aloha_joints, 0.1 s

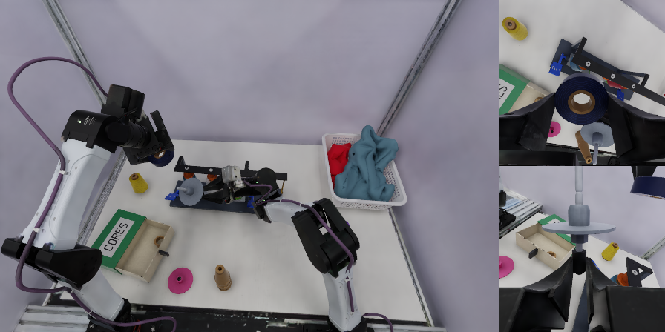R joints 34 121 73 71 -68 1, 326 108 221, -25 96 14, 92 18 35, 18. L joints -13 100 126 -76 -10 -37, 394 224 329, 65 3 -76, 36 -89 27, 72. Camera -73 -54 849, 63 3 -77, 5 -100 0
[-0.222, 1.752, 2.199, -1.321, -0.168, -0.637, 0.78, 0.602, 2.113, 1.270, 1.248, -1.190, 0.020, 0.19]

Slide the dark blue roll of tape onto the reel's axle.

[-0.298, 1.619, 2.119, -1.333, -0.220, -0.740, 0.34, 0.602, 2.113, 1.270, 1.248, -1.190, 0.020, 0.00]
